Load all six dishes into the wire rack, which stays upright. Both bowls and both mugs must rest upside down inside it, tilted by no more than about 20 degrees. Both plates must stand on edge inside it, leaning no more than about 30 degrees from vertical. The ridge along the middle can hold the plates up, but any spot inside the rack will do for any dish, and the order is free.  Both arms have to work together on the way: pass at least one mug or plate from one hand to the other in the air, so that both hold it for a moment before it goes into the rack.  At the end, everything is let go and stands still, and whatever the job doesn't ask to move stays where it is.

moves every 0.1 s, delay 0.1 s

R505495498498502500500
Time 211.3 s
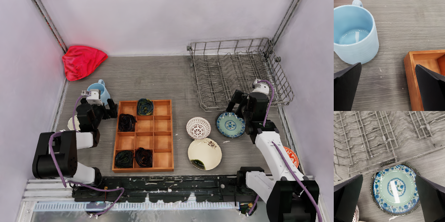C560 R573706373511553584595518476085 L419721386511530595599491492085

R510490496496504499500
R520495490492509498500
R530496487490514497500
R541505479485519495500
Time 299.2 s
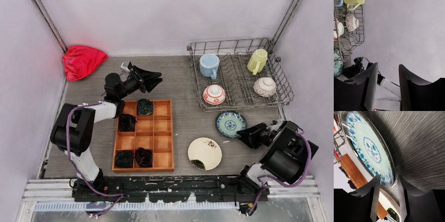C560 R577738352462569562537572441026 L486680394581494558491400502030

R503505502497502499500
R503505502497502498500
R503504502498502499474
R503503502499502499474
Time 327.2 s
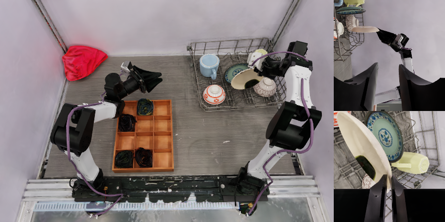C560 R592690410457564563528443577004 L486680394581494558491400502030

R500513495500507500496
R500509494500506500496
R500499496501505499496
R499492498503503499496
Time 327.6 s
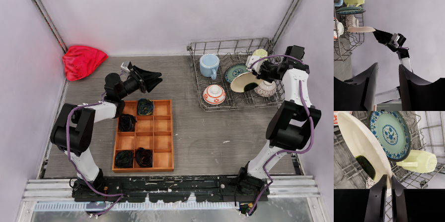C560 R593696410458566563531445578004 L486680394581494558491400502030

R498493497503502499496
R497495496
R496496495
R496497494
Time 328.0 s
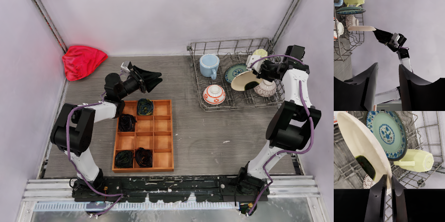C560 R593695411459565565531443576004 L486680394581494558491400502030

R496498494
R496499494
R497500495
R498502498
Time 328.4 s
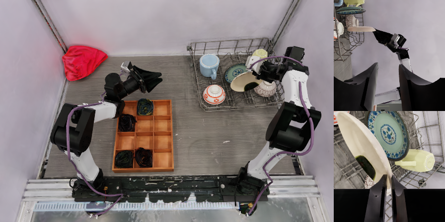C560 R593695410459564565531443576004 L486680394581494558491400502030

R498505498
R498506497
R498507497
R498507497
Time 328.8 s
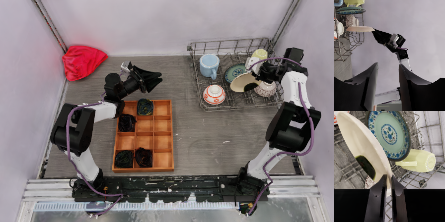C560 R593697410459564565531443576004 L486680394581494558491400502030

R499507496
R499509496
R499510495
R499506496
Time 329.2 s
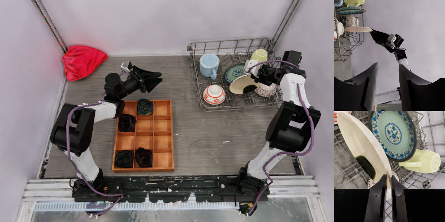C560 R592701409459565564531443576004 L486680394581494558491400502030

R500504497
R500503497
R500505497
R500504496
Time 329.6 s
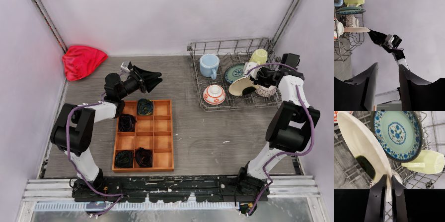C560 R592703408459565565531443576004 L486680394581494558491400502030

R500504497
R501504498
R501505497
R501503497
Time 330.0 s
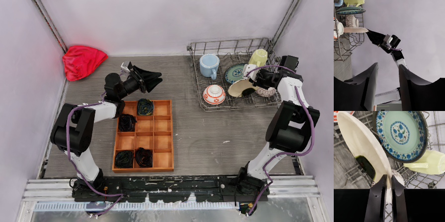C560 R592705408459565565531443576004 L486680394581494558491400502030

R501501497
R501500497
R501500497
R501499497
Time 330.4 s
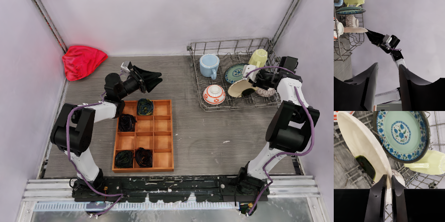C560 R592706408459564565531443576004 L486680394581494558491400502030

R500499498
R500497499
R501498500
hold
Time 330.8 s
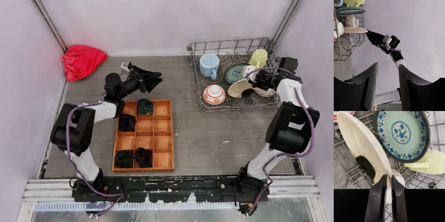C560 R592706408460564566531442575004 L486680394581494558491400502030

hold
R500502499
R500502499
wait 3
R499503500
R499504500
R500504500499500501514
R501502500500501500513
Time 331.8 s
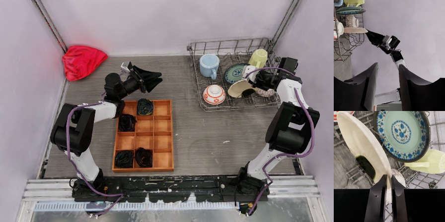C560 R592706407460564566531442575004 L486680394581494558491400502030

R501501501500500500512
R499503499
R499506497
R499506497
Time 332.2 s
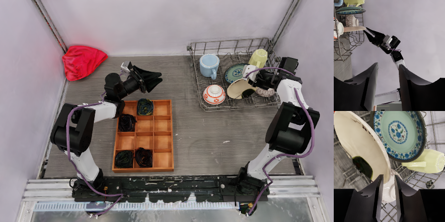C560 R592705408461563567531440574016 L486680394581494558491400502030

R499506497
R499506497
R502499490
R506492484
R510481478
R512469476
R507460483501498500538
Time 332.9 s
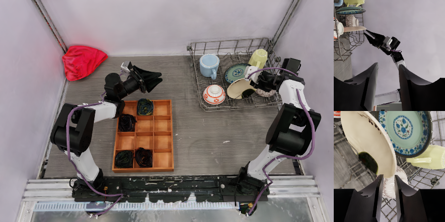C560 R594705404461565565533444576016 L486680394581494558491400502030

R501454492502497500538
R497464499502496500527
R496479498501497501500
R495491497501497501500
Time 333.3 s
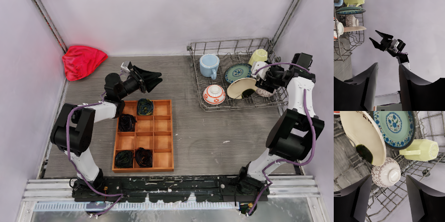C560 R597694401462565566533443575054 L486680394581494558491400502030

R496493498
R497492500502497500500
R497492501502497500500
R497492501502498500500
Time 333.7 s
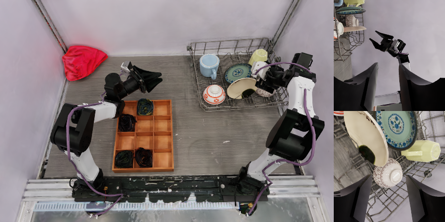C560 R596694400461565565533444576054 L486680394581494558491400502030

R499491502503499499500
R500492503
R501494502
R501497503
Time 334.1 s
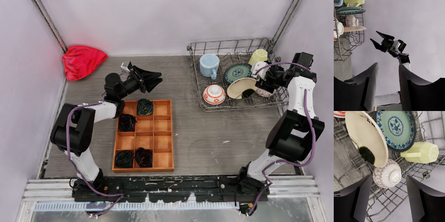C560 R595693400460564565532443576054 L486680394581494558491400502030

R501500502
hold
hold
hold
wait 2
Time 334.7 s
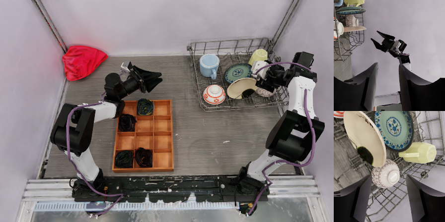C560 R596692401460564566532442575054 L486680394581494558491400502030

hold
hold
hold
R500502499
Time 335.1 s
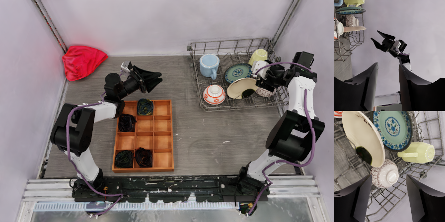C560 R596692401460564566532442575054 L486680394581494558491400502030

R500502499
R500502499
R500502499
R500502499
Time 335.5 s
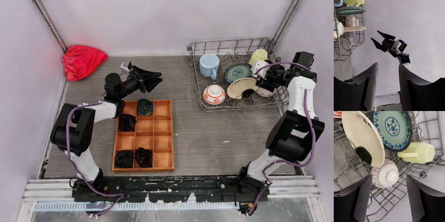C560 R596692401460563566532442575054 L486680394581494558491400502030

R500502499
hold
R500502499
R500502499
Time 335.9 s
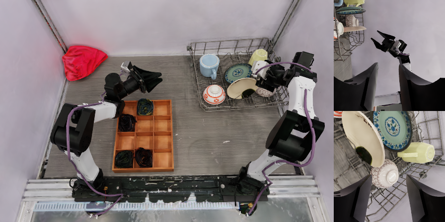C560 R596692401460563566532442575054 L486680394581494558491400502030

R500502499
hold
R500502499
R500502499
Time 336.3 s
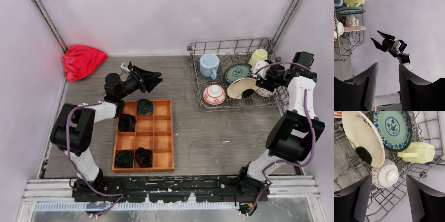C560 R596692401460563566532442575054 L486680394581494558491400502030

done
